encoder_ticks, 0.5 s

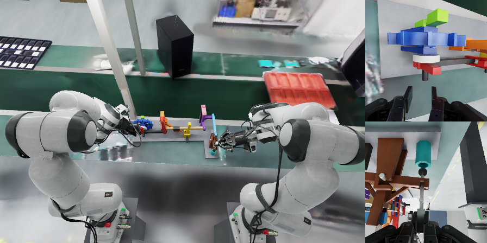R joints -27 11 19 -149 67 116 23, 371 -193 153, -5 87 -50, -100 -7 -1, 13. L joints 8 7 -7 -147 -52 142 43, 431 275 118, 3 -50 -87, 5 -87 50, 33. Camera -132 6 1185, 53 0 -85, 4 -100 2
1745,2169,2265,353,2811,3370,2306,13,2142,2123,1965,374,1455,3667,2533,33

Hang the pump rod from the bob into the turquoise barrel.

1747,2205,2263,361,2816,3390,2282,0,2142,2123,1965,374,1456,3667,2532,33
